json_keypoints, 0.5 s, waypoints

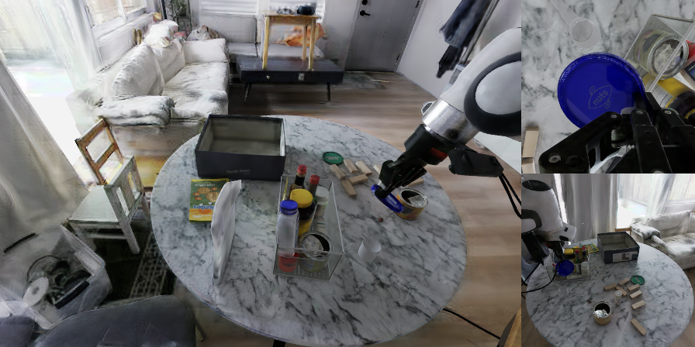R 505 -35 218, 19 25 -95, 26 92 30, 3. Camera 371 456 600, 58 -51 -64, -63 -78 5
{"arm": {"points": [481.6, -64.8, 332.3, 501.7, -45.3, 215.0, 507.8, -23.9, 221.9]}}

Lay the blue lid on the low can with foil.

{"arm": {"points": [545.9, 107.9, 315.0, 549.8, 116.9, 195.0, 550.6, 136.6, 198.2]}}
